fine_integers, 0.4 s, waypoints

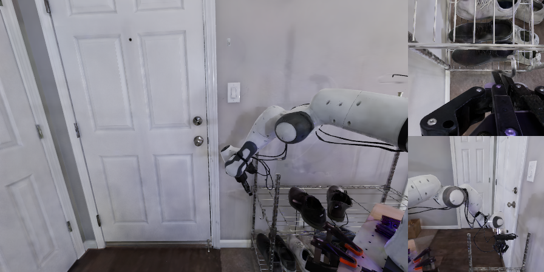R 640 -127 -131, -26 -35 -90, -79 61 0, 5. Camera 55 616 499, 79 -55 -26, -58 -81 -4
63971,-12659,-13106,12020,-24408,2849,544

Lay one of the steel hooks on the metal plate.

53581,-14431,-2847,14424,-22790,-130,17
